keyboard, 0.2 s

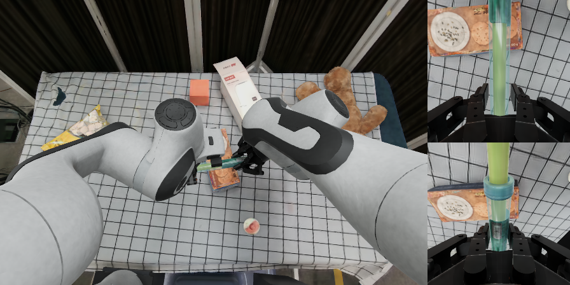R 79 698 224, -50 86 -8, 15 0 -99, 25. L -56 699 203, 1 100 0, 15 0 -99, 32. Camera 841, 1 93 37, 100 -1 0

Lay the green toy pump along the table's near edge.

R> x25 L> a1 r2 z10
